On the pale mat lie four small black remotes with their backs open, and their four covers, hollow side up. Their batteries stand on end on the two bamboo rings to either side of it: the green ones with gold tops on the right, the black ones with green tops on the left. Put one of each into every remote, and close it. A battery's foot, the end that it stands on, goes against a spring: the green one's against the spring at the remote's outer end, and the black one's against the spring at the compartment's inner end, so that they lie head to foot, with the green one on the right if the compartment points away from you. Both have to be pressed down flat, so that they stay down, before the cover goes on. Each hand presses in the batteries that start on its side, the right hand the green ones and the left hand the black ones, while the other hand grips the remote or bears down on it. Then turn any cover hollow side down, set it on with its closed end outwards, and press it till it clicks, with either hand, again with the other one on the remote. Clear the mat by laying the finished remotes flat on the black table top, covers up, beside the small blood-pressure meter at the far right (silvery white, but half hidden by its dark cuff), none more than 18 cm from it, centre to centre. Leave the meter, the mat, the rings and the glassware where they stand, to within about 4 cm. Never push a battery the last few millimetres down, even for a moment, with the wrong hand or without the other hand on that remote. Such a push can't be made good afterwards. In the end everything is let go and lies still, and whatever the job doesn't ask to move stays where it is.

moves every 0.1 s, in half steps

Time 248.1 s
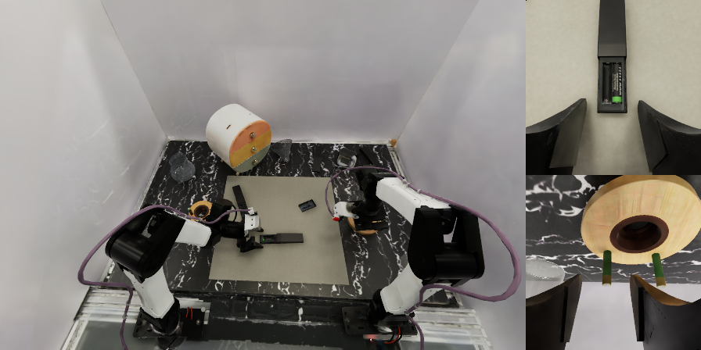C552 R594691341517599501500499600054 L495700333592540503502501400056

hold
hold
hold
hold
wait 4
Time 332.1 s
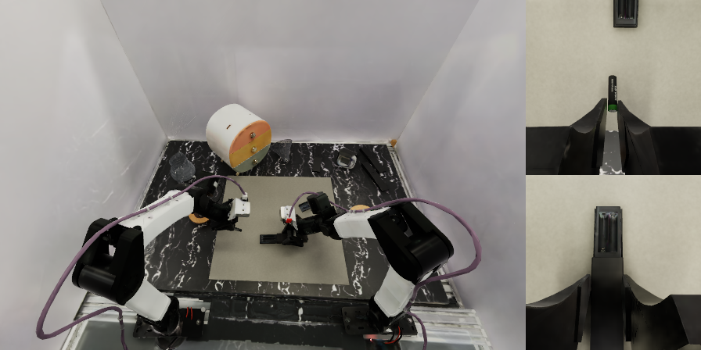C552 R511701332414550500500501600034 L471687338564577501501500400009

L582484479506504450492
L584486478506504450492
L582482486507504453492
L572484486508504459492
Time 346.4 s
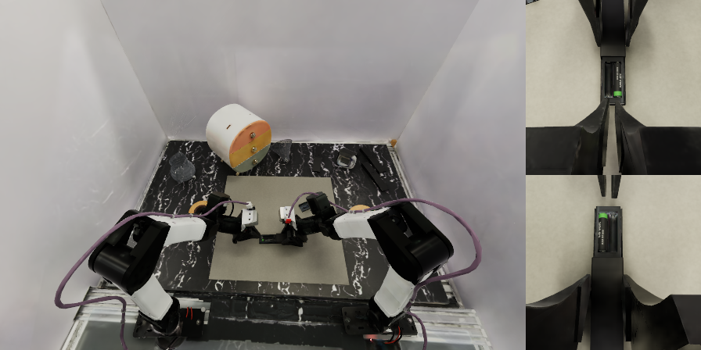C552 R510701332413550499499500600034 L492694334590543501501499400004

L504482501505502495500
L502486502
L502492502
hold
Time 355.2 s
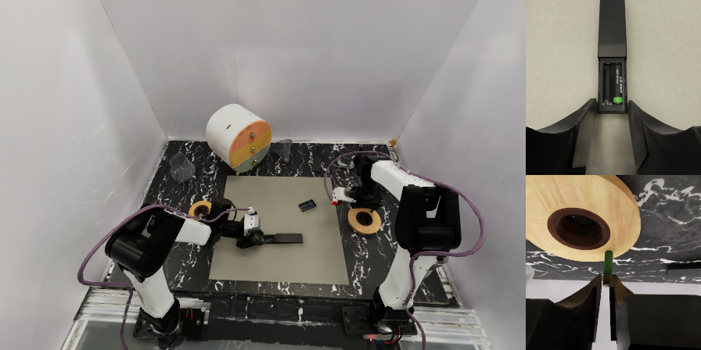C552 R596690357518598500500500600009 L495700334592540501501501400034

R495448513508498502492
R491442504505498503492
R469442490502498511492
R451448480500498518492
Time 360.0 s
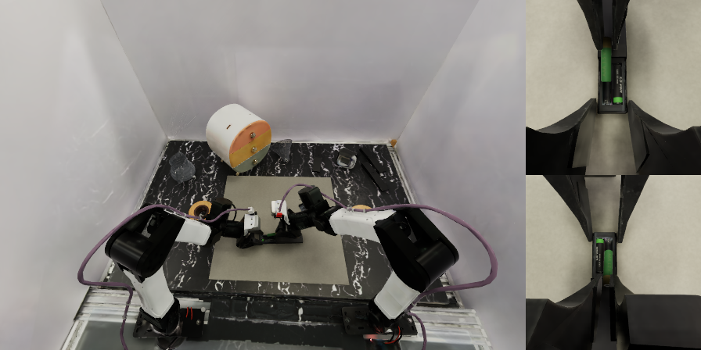C552 R505694334415553500500500600009 L495700334592540501501501400034

hold
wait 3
R498502498
R496506497
R493510496498498500492
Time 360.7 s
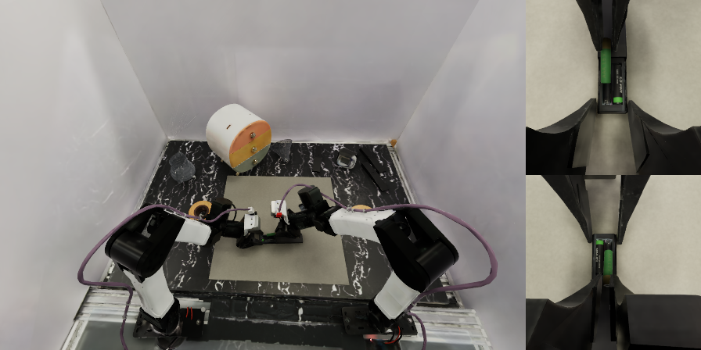C552 R504694334415553500500500600009 L495700334592540501501501400034

R490514498
R492510500
R491508502
R489506506
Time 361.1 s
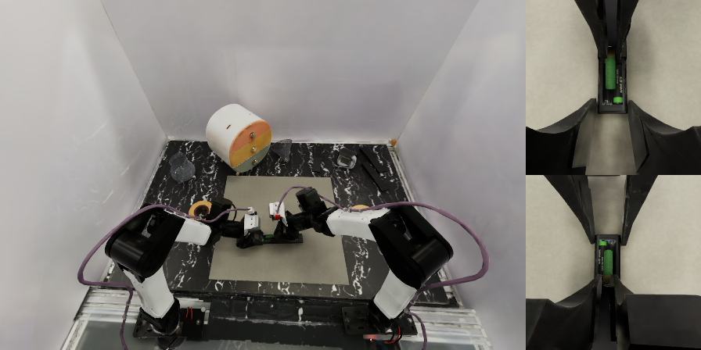C552 R503696333415553499499501600009 L495700334592540501501501400034

R487506506
R489508506
R493504507
R495504505
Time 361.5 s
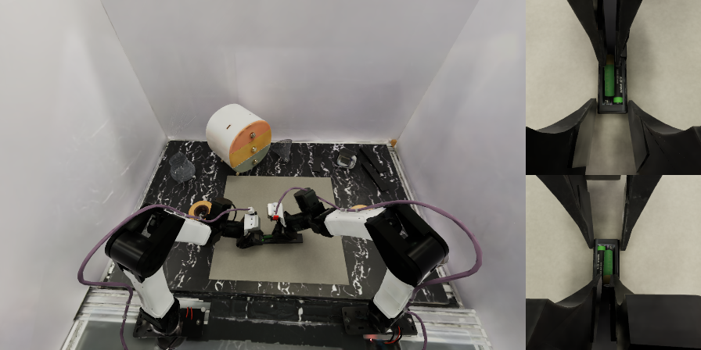C552 R502696333415552498499501600009 L495700334592540501501501400034

R497502504
R499502504
R499502504
R501502504
R501502504
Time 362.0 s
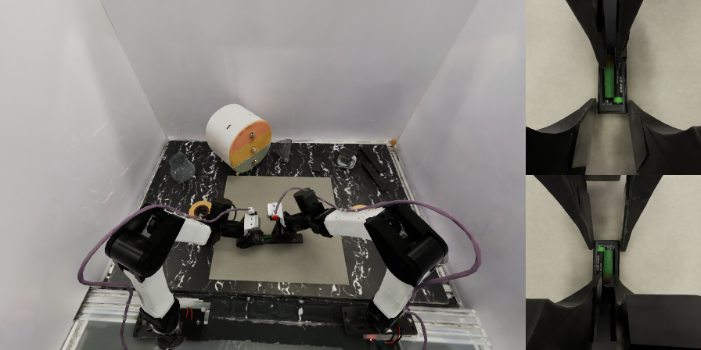C552 R501696333415552499499501600009 L495700334592540501501501400034

R501502504
R499502504
hold
R499498504
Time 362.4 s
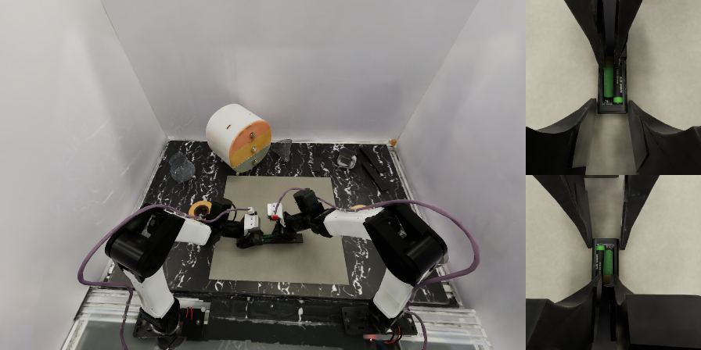C552 R502697333415553499500501600009 L495700334592540501501501400034

R500496502
R498496502
R500496502
R500496502
R498496502502500502514
R500496502502500502506
R500496502502500502505
R500496502
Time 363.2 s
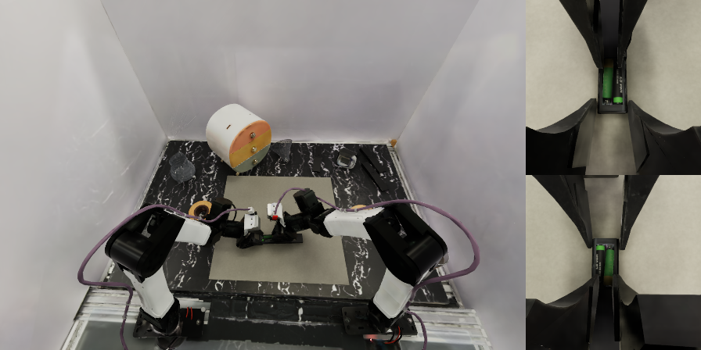C552 R502697333415553499500501600015 L495700334592540501501501400034

R500496502
hold
hold
R498496502
R498496500
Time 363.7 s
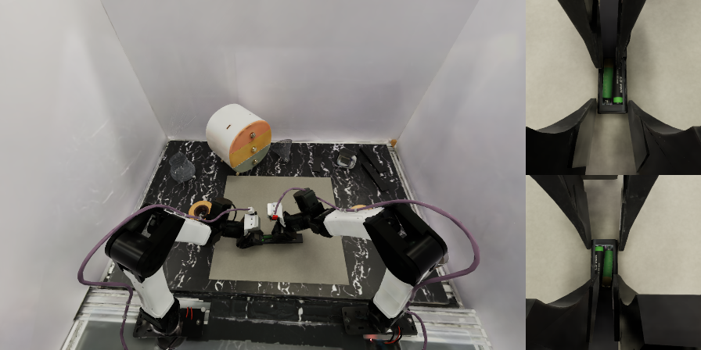C552 R501697333415552500500500600015 L495700334592540501501501400034

hold
hold
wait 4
R500498500500498500493
R500498500500498500493
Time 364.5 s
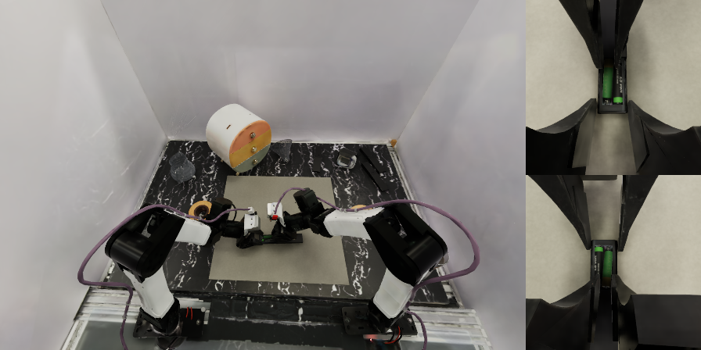C552 R501697334415552500500500600011 L495700334592540501501501400034

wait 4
R496502499
R494506499
R492510498498500498500
R488514500
R486518499496500497500
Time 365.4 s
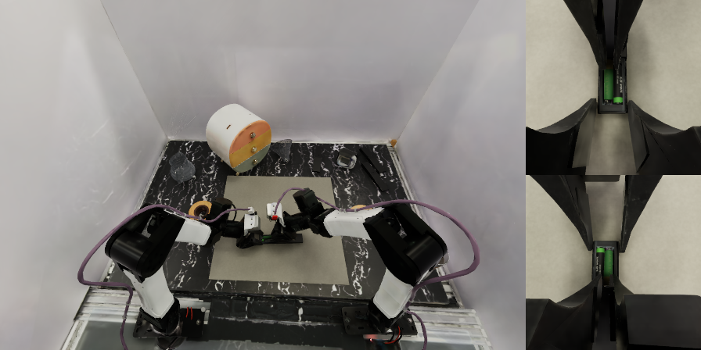C552 R501697333415552499499500600009 L495700334592540501501501400034

R484522499
R486524499
R486522499
R488520498
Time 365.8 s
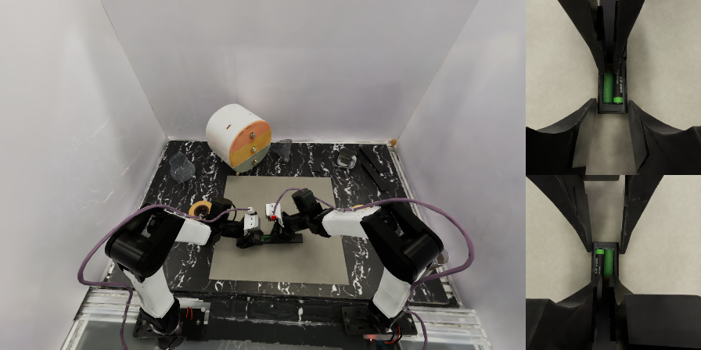C552 R500698333415552498499501600009 L495700334592540501501501400034

R488516498
R488514498
R488514498
R488514498
R488514498
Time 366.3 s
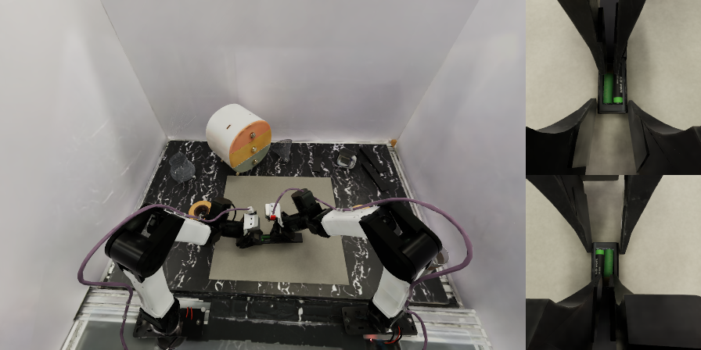C552 R500698334415552499500501600009 L495700334592540502502501400034

R490514498
R493514496 L503500496
R493514495498498498508 L503500496
R495514495498498498508 L503500496
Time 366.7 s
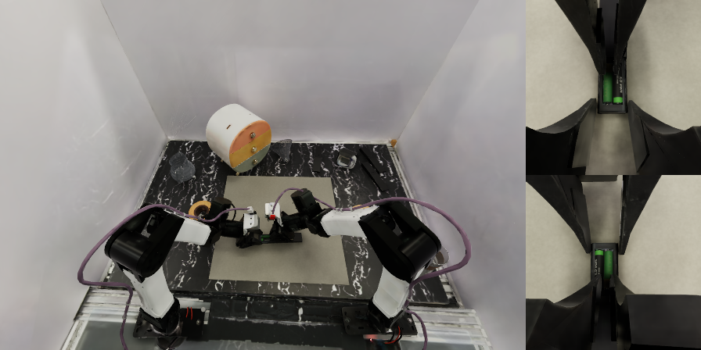C552 R499698334414552499499501600012 L495700334592540502502501400034

R495514495498498498506 L503498496
R504516493495500495500 L503498496
R509516496495502495500 L503500496
R509514496495502495500 L503500496
R506498499498502498500
R504480503502502500500
R503468505505502503500
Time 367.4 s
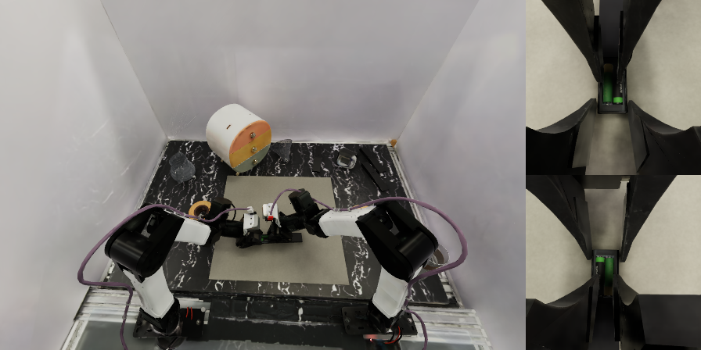C552 R497698333414551498498500600016 L495700334592540502502501400034

R501454506509502504500
R501460506509502504500
R500466508509502504500
R500468512509502506500 L493500507
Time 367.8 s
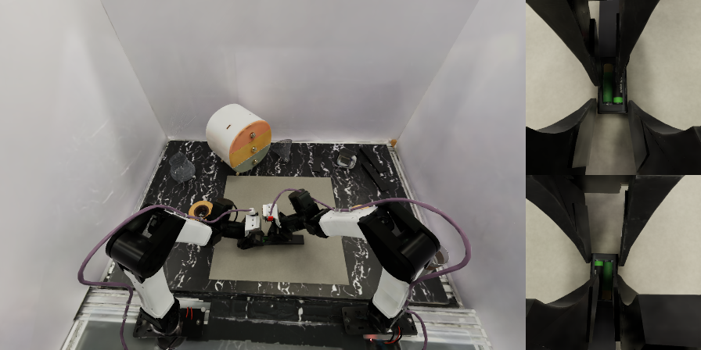C552 R498698333415552498498501600016 L496700333592540500500501400034

R500468512509504506500 L493500507
R500468512509502506500 L493500507
R500468512509502506500 L495500505
R500468512509502506500 L495500503
R500468512509502506500 L495500503
R500470512509502506500 L497500504
R500474510507502504500
R501486506
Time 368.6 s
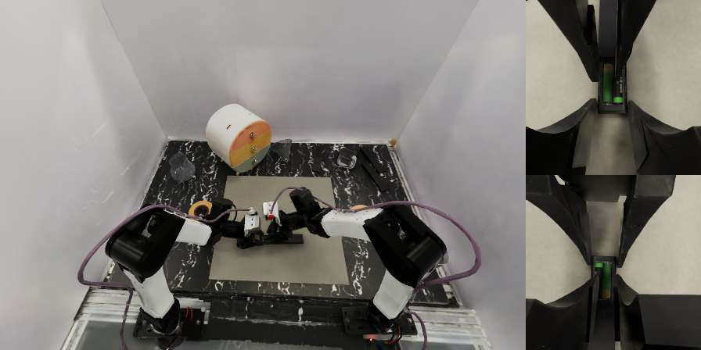C552 R497694333413550499498498600016 L496700333592540501501501400034

hold
R500504502
R500504502
hold
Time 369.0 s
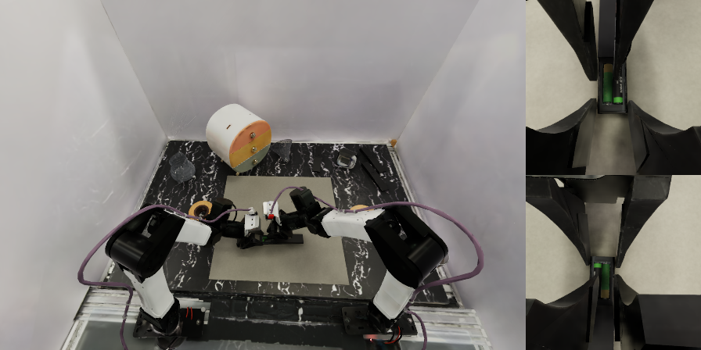C552 R497693334413550500498497600016 L496700333592540501501501400034

hold
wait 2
R500502500500500500491
R500502500500500500491
R502512498498500500494
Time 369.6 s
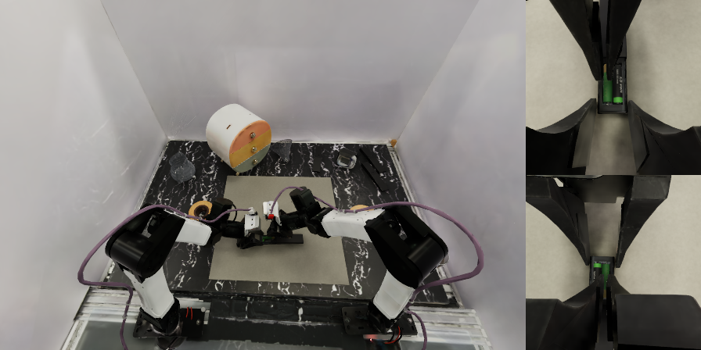C552 R497693334413550500498497600004 L496700333592540501501501400034

R503520496495500497500
R503532495493500495500
R505542493491500494500
R506544491489500494500
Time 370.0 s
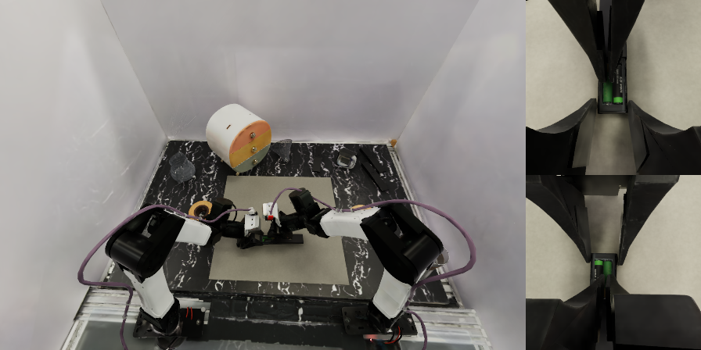C552 R498697333415552499498500600003 L496700333592540501501501400034

R507540493491500494500
R505528495495500497500
R505522495495500497500
R505522495495500497500
R505522493495500497500
R505522493495500497500
R505522493495500497500
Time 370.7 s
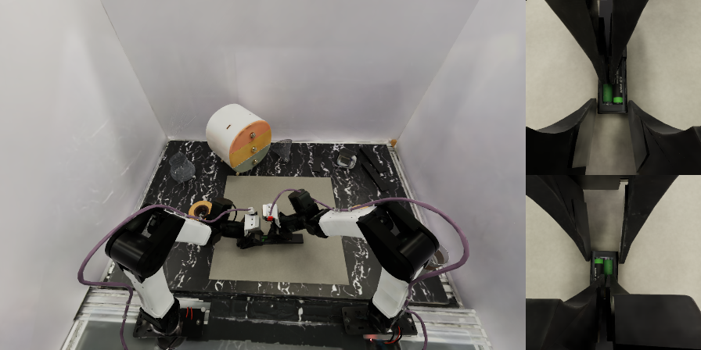C552 R498698333415552498498501600003 L495700333592540501501501400034

R503506496498500498500
R502490498502500500500
R503470505505502503500
R502452511509502506500
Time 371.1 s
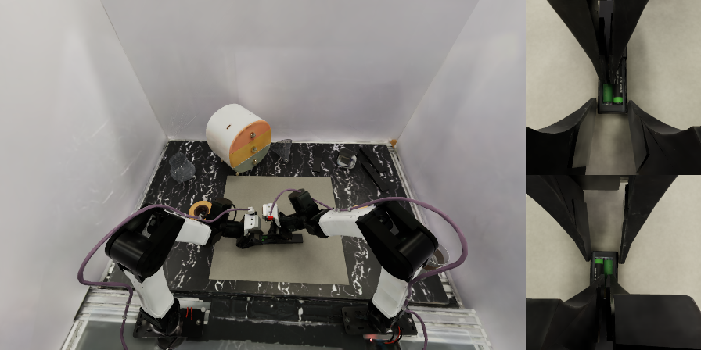C552 R497698333414552498498500600003 L495700333592540501501501400034

R510446520509502506500
R517442530509502506500
R517448530507502505500
R515454529507500505500
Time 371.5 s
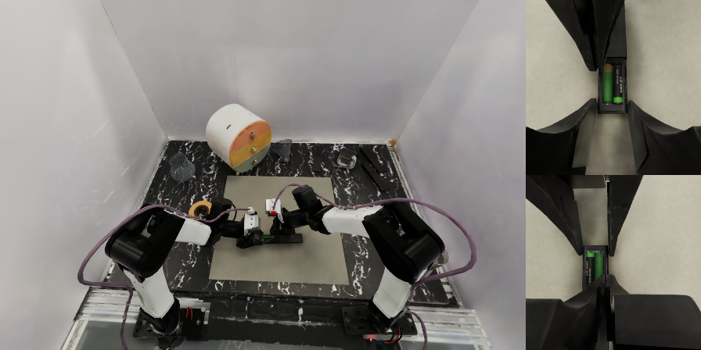C552 R500695336414552501502500600003 L495700333592540501501501400034

R512460521505496505500
R511460518505494507500
R510460520505494507500
R507464516505494507500
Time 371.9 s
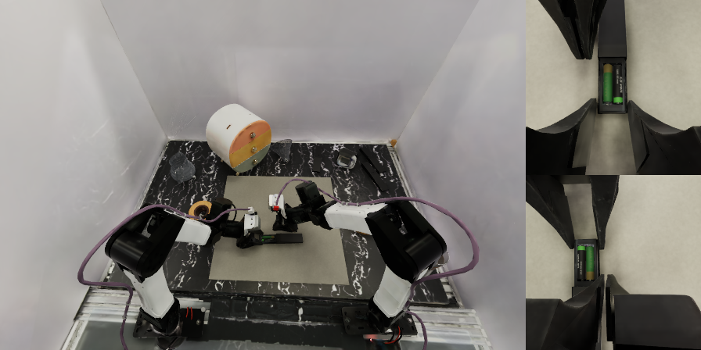C552 R503694340415552502503501600003 L495700334592540501501501400034

R506468511503492507500
R506472509501492506500
R506474511501492504500
R505478507501494504500
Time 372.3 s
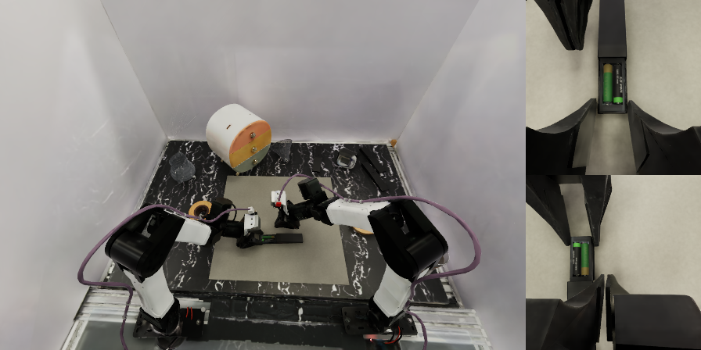C552 R504692342415552502503501600003 L495700334592540501501501400034

R500482502501494504500
R498486498501494504500
R496484497503494505500
R496484499503494507500
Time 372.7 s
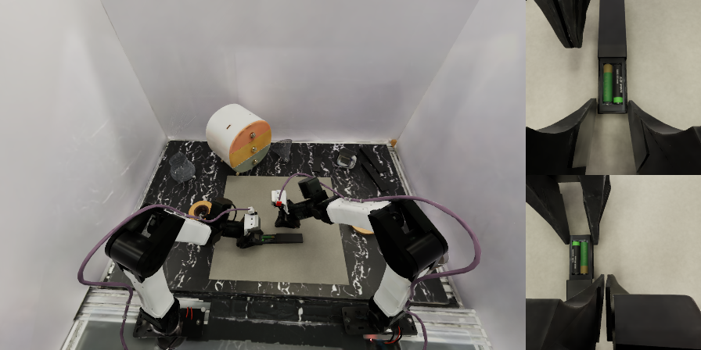C552 R505692342415552501503502600003 L495700334592540501501501400034

R496484499503494507500
R496484499503494505500
R498486502
R498488502
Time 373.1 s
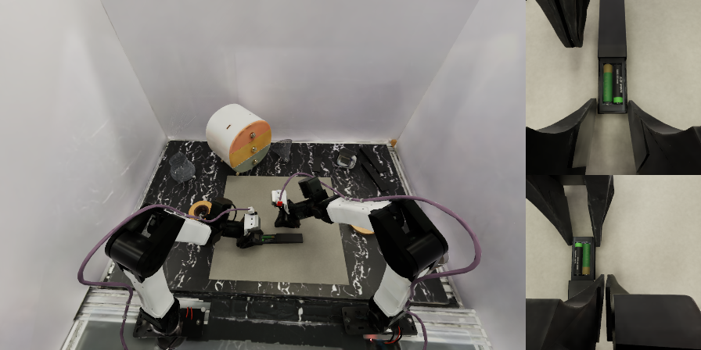C552 R504691342414551500500501600003 L495700334592540501501501400034

R500490502
R500494502
R500494502
R500494502
R500494502
R500496502
R500496502
R500496502
R500496502
R500496502
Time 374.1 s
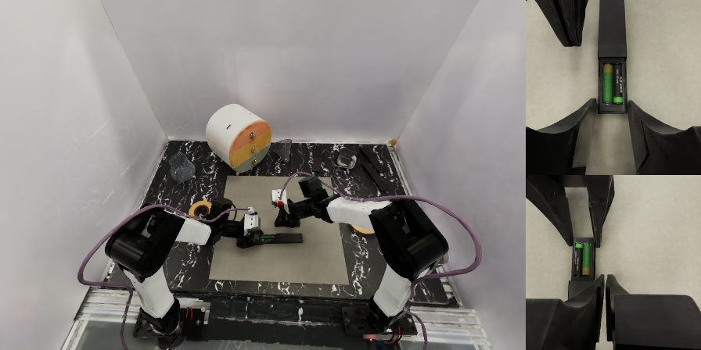C552 R504691342414550499500501600003 L495700334592540501501501400034

hold
hold
hold
hold
L498484498500500500528
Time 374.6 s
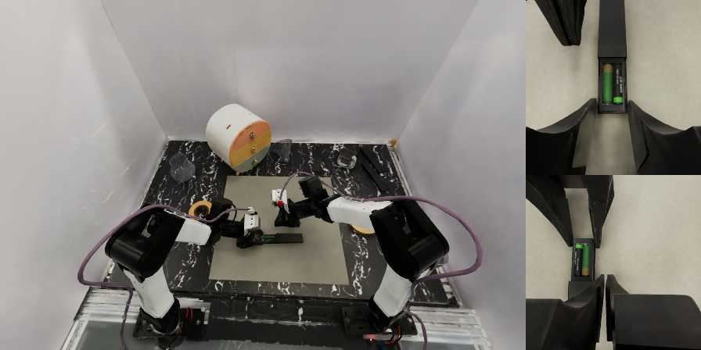C552 R504690342414550499500500600003 L495700334592540501501501400035

L498468498500500500528
R506492501 L498468498500500500524
R512482502502500502500 L500470500
R529486510500496500500 L500480500
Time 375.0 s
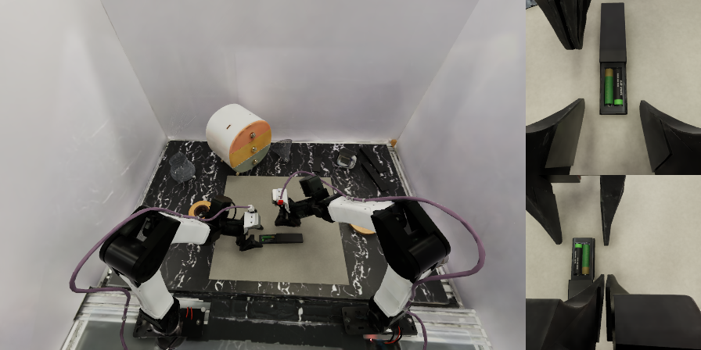C552 R505689342413550500500500600003 L495697334592540501501501400060

R544494517498490498500 L498492498
R557504530499478496500 L499492496
R565516533495466495500 L500490498
R553532512489468494500 L500490498
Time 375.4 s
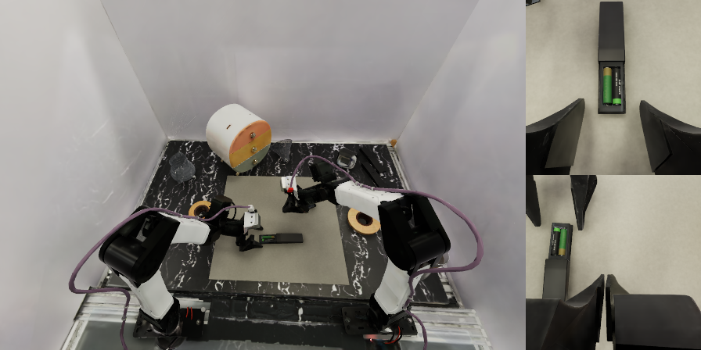C552 R513684354414551499495493600003 L495697333592540501501500400060

R553546502485462491500 L500490500
R552550494481456492500 L500494500
R545540501485458495500
R549544501483460495540 L496496501
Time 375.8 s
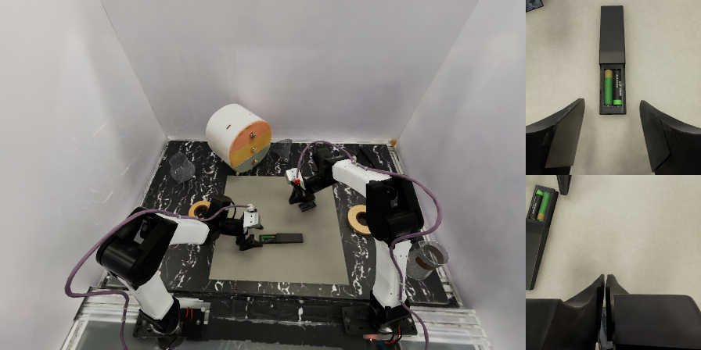C552 R520687363417555486479492597008 L495696333592540501501501400060

R550548483480462496540 L491488502
R533546478480468496540 L485472503498498500500
R525550468480476496515 L483456505497496495500
R517542454478484496510 L476446507490492490500
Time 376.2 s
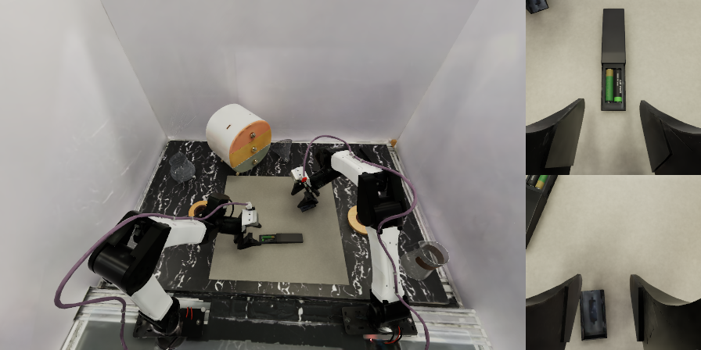C552 R525691366420555475466493594055 L493692334592539503503501400060

R510530459480490496500 L474442507483488484500
R508524469484494497500 L473444505470484478500
R507526473485496495500 L475446505463480472500
R507528475485498495500 L475446503457478469500
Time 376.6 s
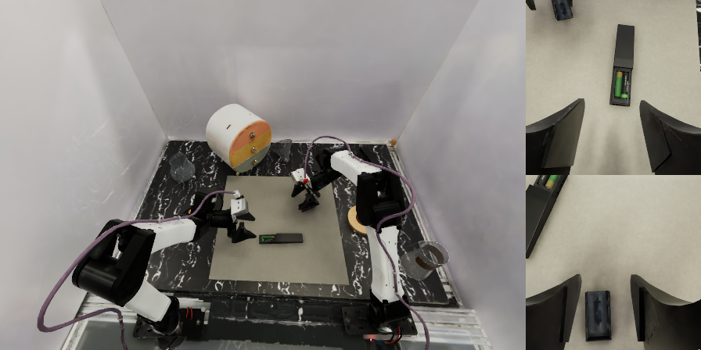C552 R525691364421554472463494593055 L488683338594531510513492401060

R507528477485498495500 L477448504456476467500
R506526479485498495500 L476448499456476465500
R505520483489500496500 L475446501456474463500
R504510491494500499500 L475444503458474463500
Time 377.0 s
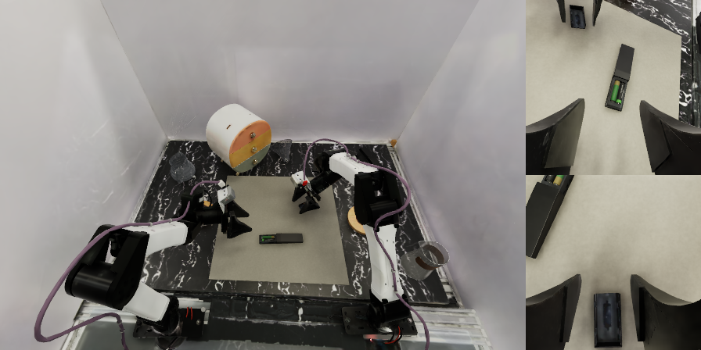C552 R526695362422554469463500593055 L485677340596521518523473406060

L476440507458474463500
L476438509460474464500
L476438509462474464500
L483456503471480472500
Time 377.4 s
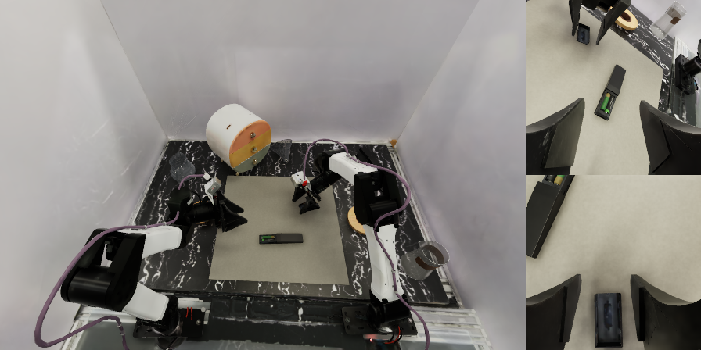C552 R526695361422554468463501593055 L480669342595510528529452417060

L485460503474482475500
L485466505476482477500
L482470509476480479500
L482478509481480482500
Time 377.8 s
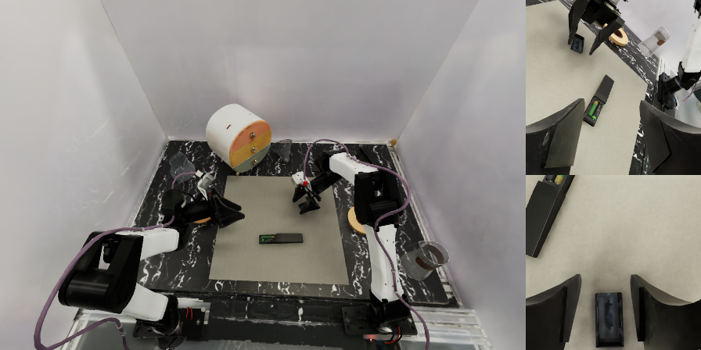C552 R526695361422554468463501593055 L478662342594502534528439426060

R498496500 L486482507483482484500
R498496500 L486486507484484487500
R498496502 L486486509484484487500
R498494502 L484486511486482487500
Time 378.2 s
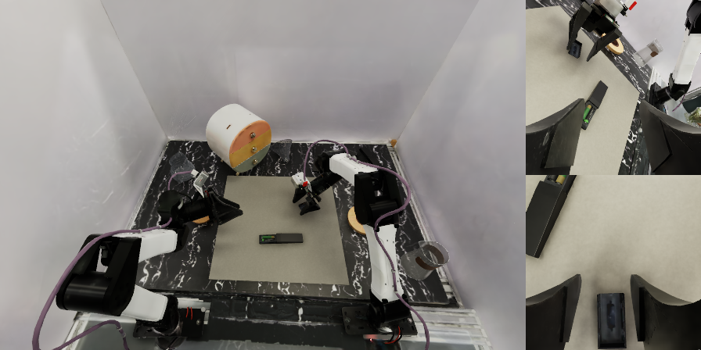C552 R526695361422554468463502593055 L477659343592500538528433432060

R497494504 L486490509488484489500
R497494504 L486494507490484490500
R497494504 L491498506491488492500
R497494504 L491502504495490495500
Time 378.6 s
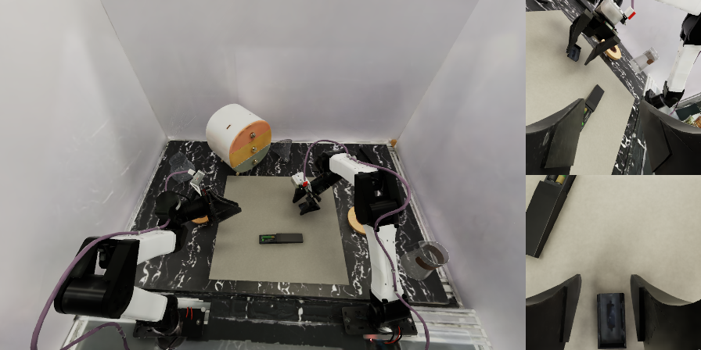C552 R526695361422554468463502593055 L476657344591498541528429436060

R497494504 L493504505496490497500
R497494504 L493506505498490498500
R498494502 L493506505498492498500
R498494502 L493508505496492497500
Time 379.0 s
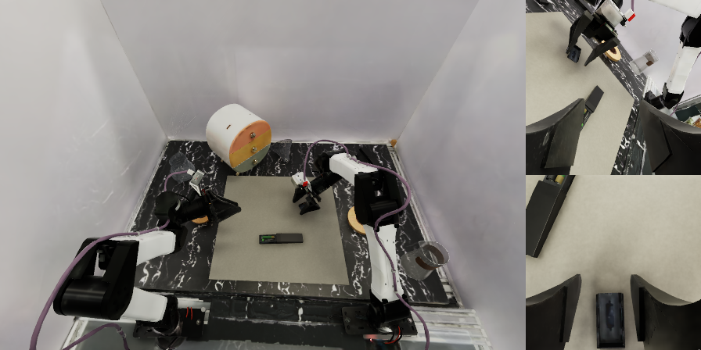C552 R526695361422554468463501593055 L476657344591498542528429436060

R498496502 L495508505496494497500
L497506504
L499504504
L500506502
